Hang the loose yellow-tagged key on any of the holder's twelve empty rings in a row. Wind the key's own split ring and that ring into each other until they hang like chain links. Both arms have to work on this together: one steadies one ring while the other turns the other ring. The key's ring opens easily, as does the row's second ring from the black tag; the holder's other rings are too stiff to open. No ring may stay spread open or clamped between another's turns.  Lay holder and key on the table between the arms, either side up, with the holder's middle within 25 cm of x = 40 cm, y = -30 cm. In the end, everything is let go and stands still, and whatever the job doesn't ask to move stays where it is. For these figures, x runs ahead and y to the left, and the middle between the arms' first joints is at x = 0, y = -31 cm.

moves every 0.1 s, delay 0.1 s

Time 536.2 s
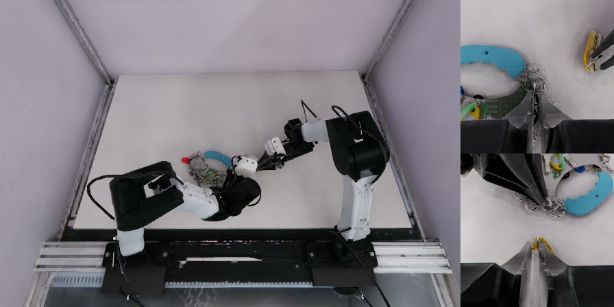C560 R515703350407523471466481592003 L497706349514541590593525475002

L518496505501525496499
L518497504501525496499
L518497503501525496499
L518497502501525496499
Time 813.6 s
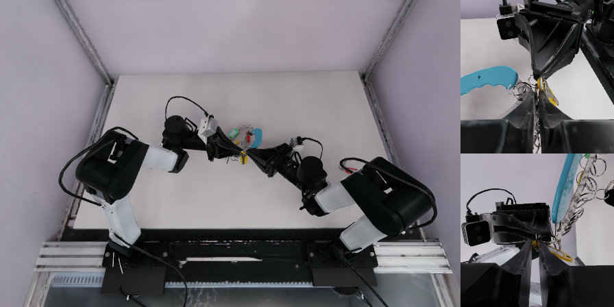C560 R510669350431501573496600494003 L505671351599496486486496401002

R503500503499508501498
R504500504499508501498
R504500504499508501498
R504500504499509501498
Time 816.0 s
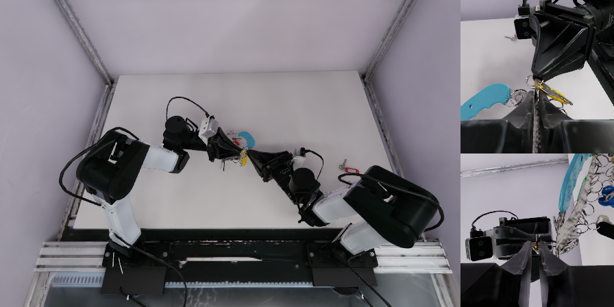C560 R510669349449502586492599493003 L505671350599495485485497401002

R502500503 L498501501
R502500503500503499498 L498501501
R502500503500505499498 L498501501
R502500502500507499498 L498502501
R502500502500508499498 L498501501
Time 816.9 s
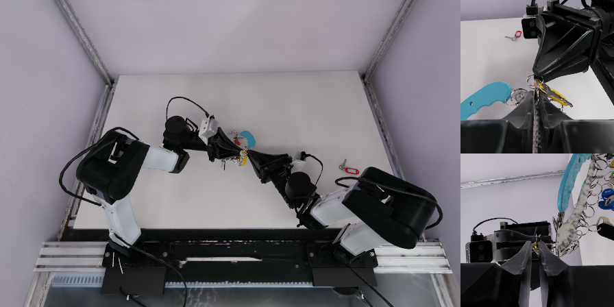C560 R510669349457502590492599493003 L505671350599495485485497401002

R501499503499508500498 L498501501
R501499503499509500498
R502499502499509500498
R502499502499509500498
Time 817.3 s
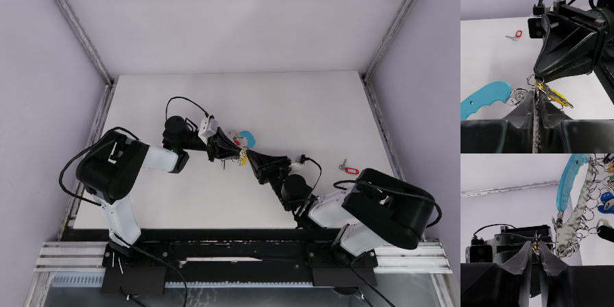C560 R510669349463503593492599493003 L505671351599495486485497401002

R502499502500509500498
R502499502500509500498
R502499502500509500498
R502498502500509500498
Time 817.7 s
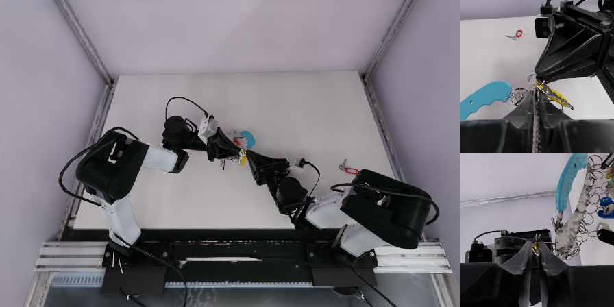C560 R510669348470504595491599493003 L505671351599495486486497401002

R502498502500509500498
R502498502500509500498
R502498502500509501498
R502498502500509501498
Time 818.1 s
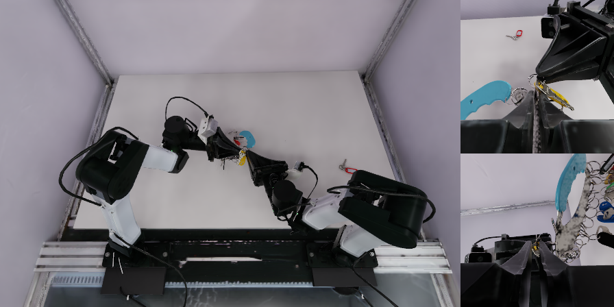C560 R510669348478504597491599494003 L505671351599495486486497401002

R502498502500510501498
R502498502500510500498
R502498501500510500498
R502498501500510500498
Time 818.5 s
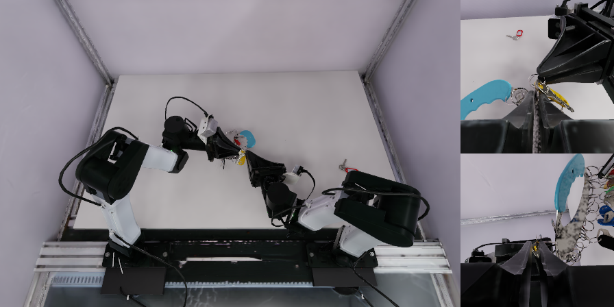C560 R510669348486504599491599495003 L504671351599495486486497401002

R503498502500507501498
R503498502500505501498
R503498503
R502498503
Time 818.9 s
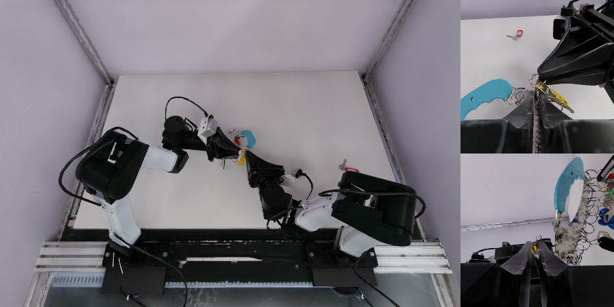C560 R510669348491504600491599496003 L504671351599495486486497401002

R502498503
R502498502
R502498503
R502498503
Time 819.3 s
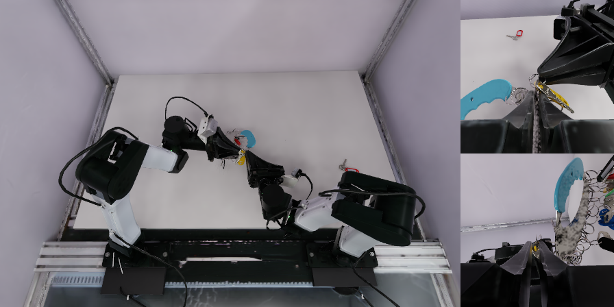C560 R510669348491504600491599496003 L504671351599495486486497401002

R502498502500502499498
R502499501501502497498
R502499500501502495498
R501499500501502494498
R501499499501501493498
R501499499501501492498
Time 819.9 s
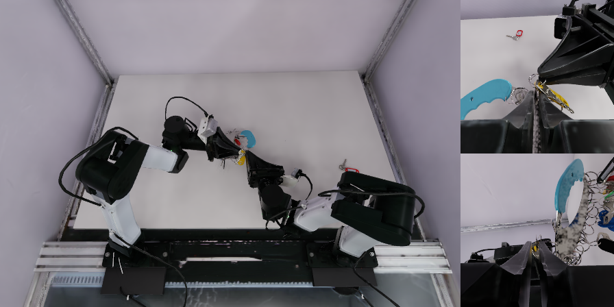C560 R510669348492503600493600496003 L504671351599495486486496401002

R500500498501501491498
R500500498501500490498
R500500498501500492514
R500500498500499494506
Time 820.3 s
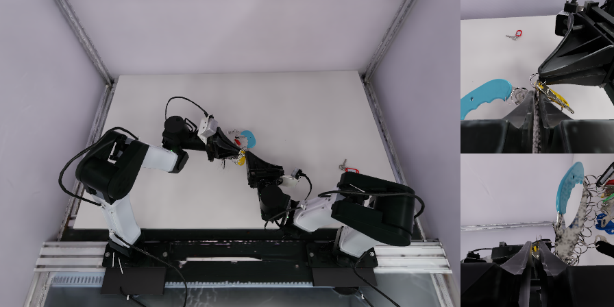C560 R510669347494503600498600497004 L504671351599496486485496401002

R500500498500499495506
R492502496499494494500 L502497507502496499499
R486503494499491494506 L503494512503494498499
R485504494498490494500 L503494512504494498499
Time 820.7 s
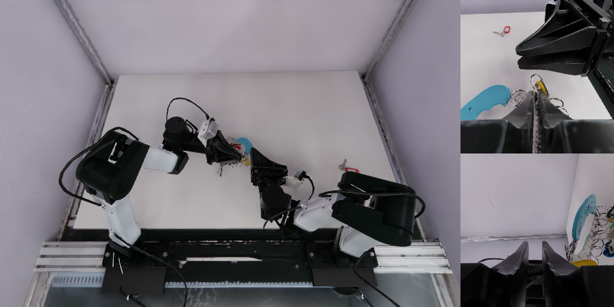C560 R514667349503501600497600499010 L504673347598497480480492402002

R485505492498490494500 L502494511504494498499
R487505491498491496500 L502494510504495498499
R489505489499488497500 L502495508503496498499
R490506488499485497500 L501495506503498499499
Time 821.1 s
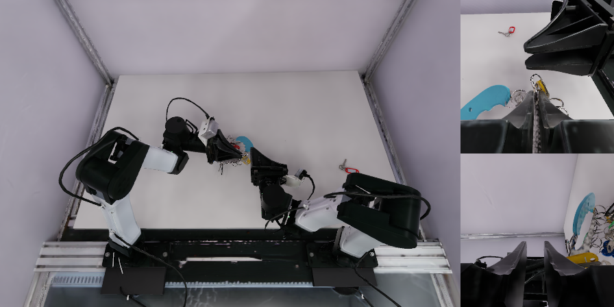C560 R513667348501501600500600499014 L504672349599497484483493402002

R493507489499482497500 L501495504503499499499
R496508490499480498500 L501495502503500499499
R496507493499477499500 L500496501
R495507494499475499500 L500496501
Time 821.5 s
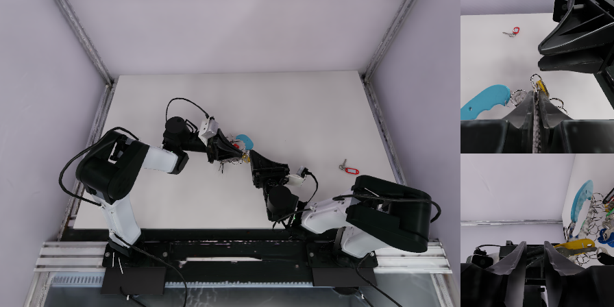C560 R513667346490502600502600499014 L504672350599496485485494401002

R493506494500473500500 L500496501
R490505492500470500500 L500496500
R489506491500468500500 L500498499
R488504490500466500500
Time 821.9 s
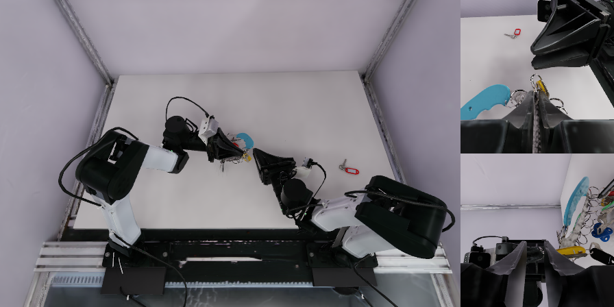C560 R516668349473503596503600498014 L505671350599496485485496401002

R487502488500464501500
R485502485500463501500
R485502483500461501500
R484502481500461501500
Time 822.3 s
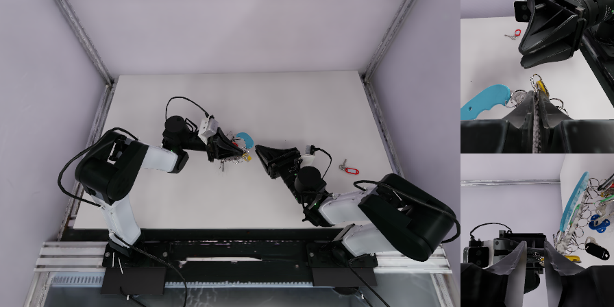C560 R517669352455503589503600498014 L505671350599496485485496401002

R484501482501460501500
R482499484501460501500
R482494485503460502500
R484493484503460502500
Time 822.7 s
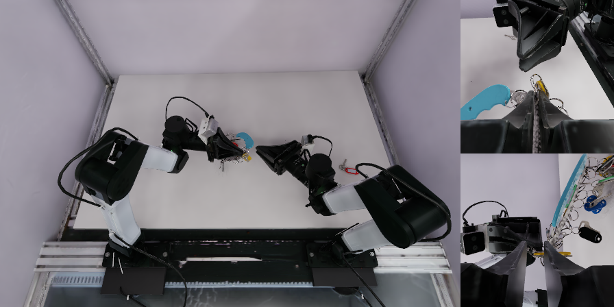C560 R517670353433506574504600496014 L505671350599496485485496401002

R486496482502461501500
R488498482502461501500
R489501482501463500500
R491505483499464500505
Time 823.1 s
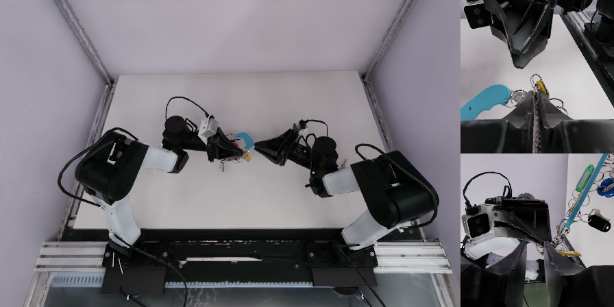C560 R515668354415502553503600501014 L505671350599496485485496401002

R493506483498466499505
R495506484498467499500
R496507485497469499500
R498508485496470499500
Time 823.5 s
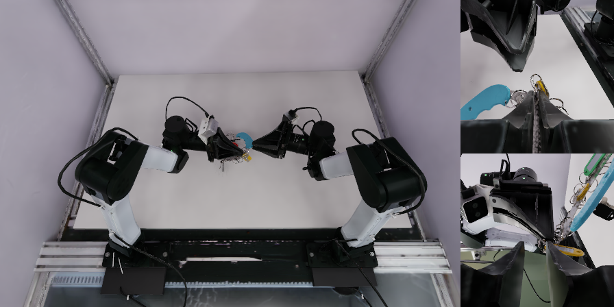C560 R513667355405502530503600504018 L505671350599496485485496401002

R499510485496472499500
R500510486495474499500
R501509487495476499500
R501509487495478499500
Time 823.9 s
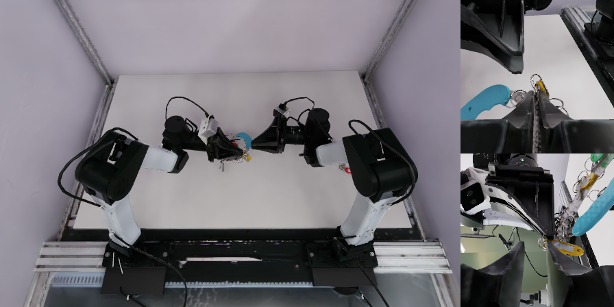C560 R512667355401503510503600505018 L505671350599496485485496401002

R502509487495483499500
R503510486495487499500
R503510486494490500500
R503508488495492500500
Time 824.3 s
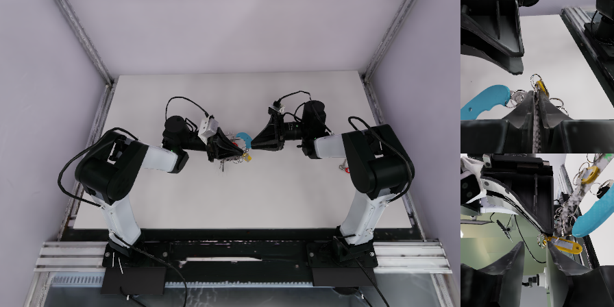C560 R512667354400505499505600505018 L505671350599496485485496401002

R503506489496493501500
R503506490496493501500
R502505491496494501500
R502503494497495500500
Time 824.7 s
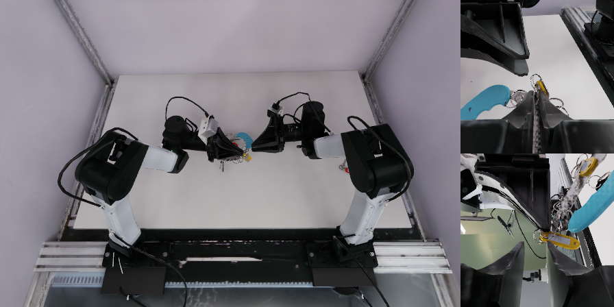C560 R512669353400504496504600503018 L505671350599496485485496401002

R501500496499497500500
R501498498
hold
hold
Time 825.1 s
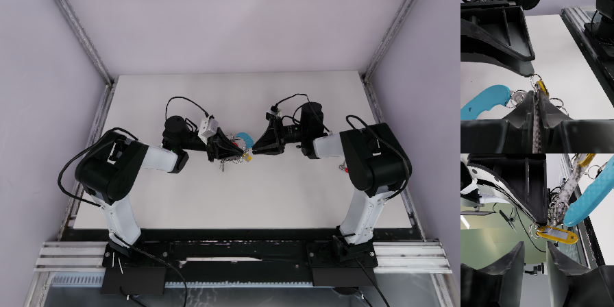C560 R513669352400504492504600501018 L505671350599496485485496401002

R500498501
R500498501
R500497501
R500497501
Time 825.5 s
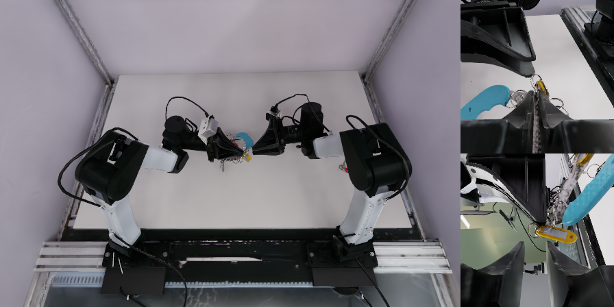C560 R513670351400504492504600501018 L505671350599496485485496401002

R500497501
R500497501
R500497501
R500498501
R500498501
hold
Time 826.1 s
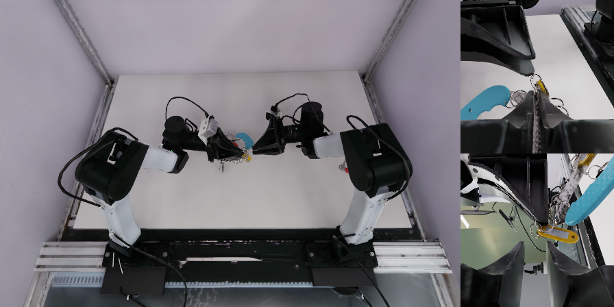C560 R513669351400504492504600501018 L505671350599496485485496401002

hold
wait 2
R499500501502501499500
R499500500504502499500
R500499500507502498500
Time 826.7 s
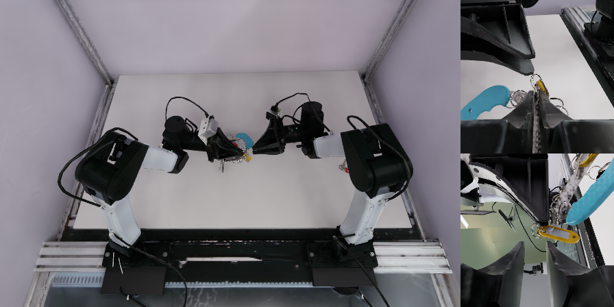C560 R513669352400504493504600503018 L505671350599496485485496401002

R500499499508502497500
R500501499509502495500
R499502499510502494500
R499504498511501492500
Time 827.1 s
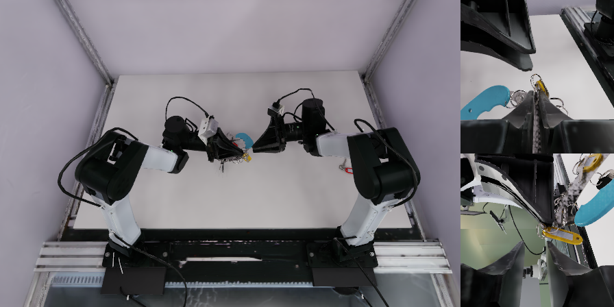C560 R513667352400507495507599512018 L505671350599496485485496401002

R499506497511500491500
R498506495512499490500
R499507494512498489500
R497508492512496488500
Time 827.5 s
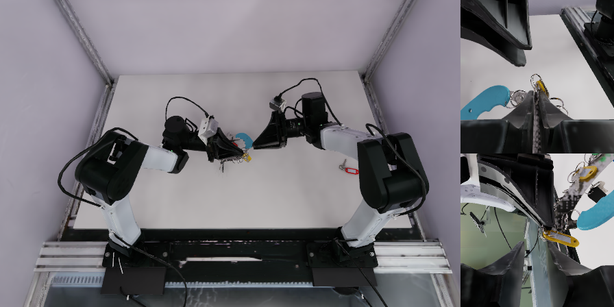C560 R513665353401515499514596526018 L505671350599496485485496401002

R496507492513494487500
R496508491513492486500
R496508490513491486500
R497508489512489486500
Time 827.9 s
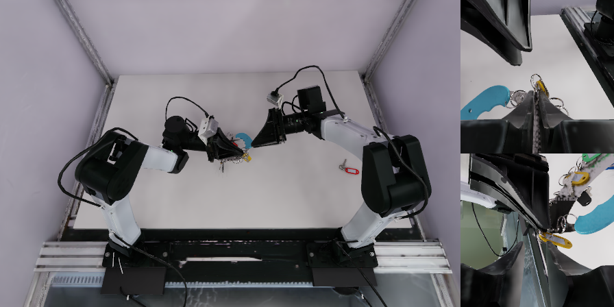C560 R512664354403526498523588542018 L505671350599496485485496401002

R496510489511488486500
R496511489510486486500
R496515490509485486500
R496520490506485486500
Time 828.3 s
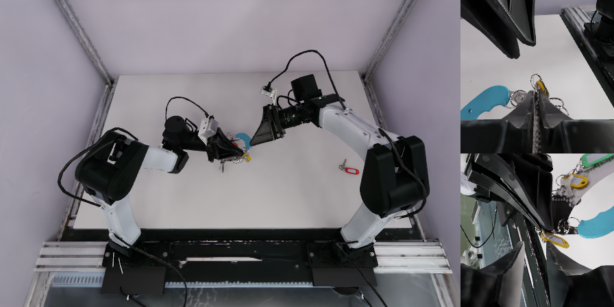C560 R511661353408539494528574561018 L505671350599496485485496401002

R497522489504485486500
R497521489503485487500
R497518490503484489500
R497517490502485490500
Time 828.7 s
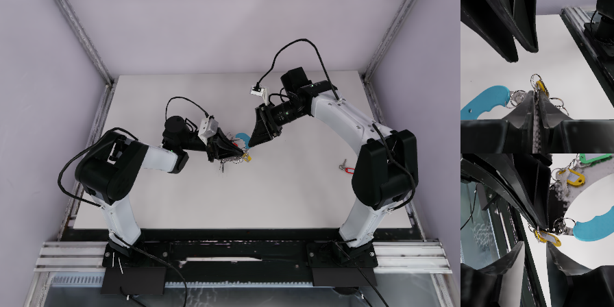C560 R510662353413549488527565571018 L505671350599496485485496401002

R498517490501486491500
R499518489498490493500
R499517490496493495500
R499516492494496497500
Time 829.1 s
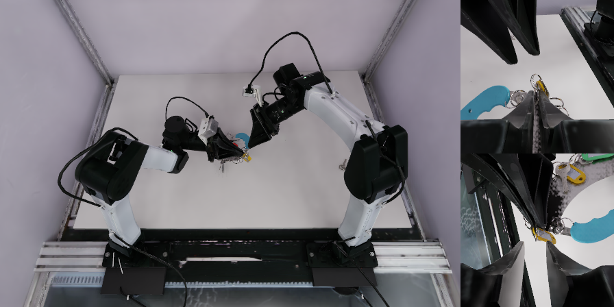C560 R510663352419555483523558578018 L505671350599496485485496401002

R497514494494497497500
R496513495494498498500
R496512495494498498500
R496512495495499499500
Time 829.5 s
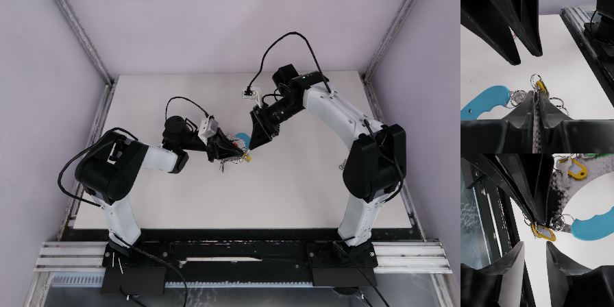C560 R510664352420557481523558578018 L505671350599496485485496401002

R498507496496499499500
R499503498
hold
hold
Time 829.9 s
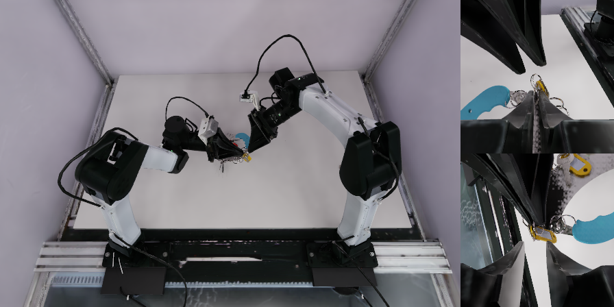C560 R509666351421557478523561576018 L505671350599496485485496401002

hold
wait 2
R498499499500500501495
R496498499500500501495
R495499498
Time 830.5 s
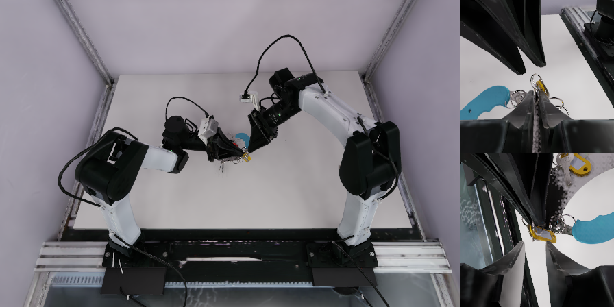C560 R509667351421557478523561576016 L505671350599496485485496401002

R494500498
R493501499
R494502500
R495502499
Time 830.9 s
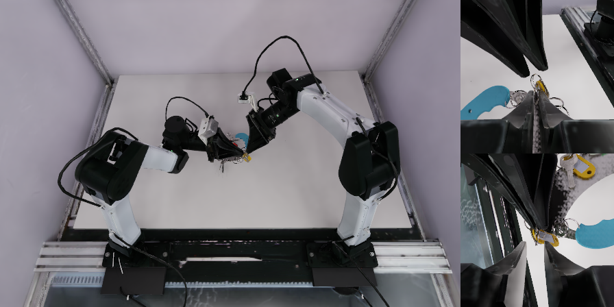C560 R508667350421557477521561577014 L505671350599496485485496401002

R496503499
R497503499
R498503499
R499502499
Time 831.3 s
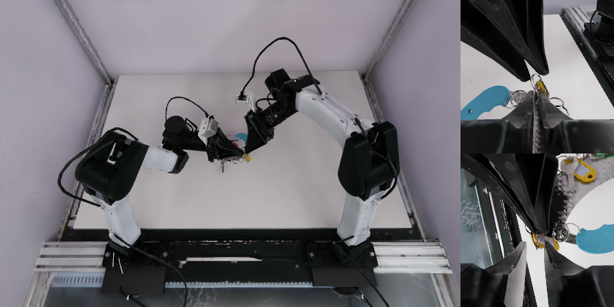C560 R507667350421557477521560577014 L505671350599496485485496401002

R499502499
R499502499
R499502499
hold
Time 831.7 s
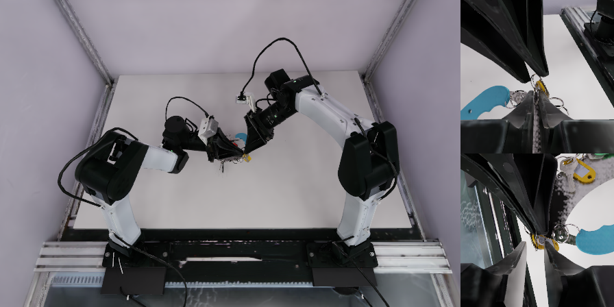C560 R506667350421557477522561576014 L505671350599496485485496401002

hold
R500498500
R500497500
R500497500
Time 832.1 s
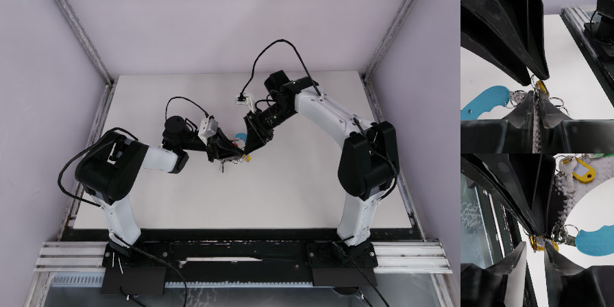C560 R506668350421557477522561576014 L505671350599496485485496401002

R501498499
R501497499
R501498499
R500497500
R500497500
R500497500
R500497500
R500497500
R500497500
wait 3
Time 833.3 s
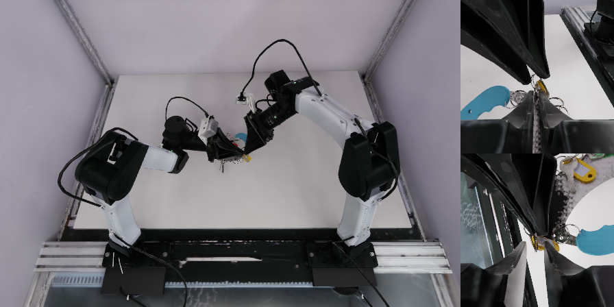C560 R506668350421557478522561576014 L505671350599496485485496401002

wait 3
R500500500500500500495
R500500500500500500495
R500500500500500500495
hold
hold
